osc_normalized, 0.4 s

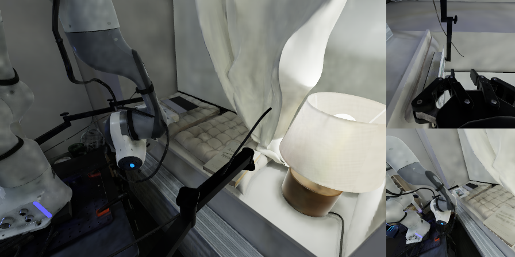R 377 192 173, 36 93 0, 0 0 100, 40. Camera 205 -550 537, 47 71 -52, 84 -55 0

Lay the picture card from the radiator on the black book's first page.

done
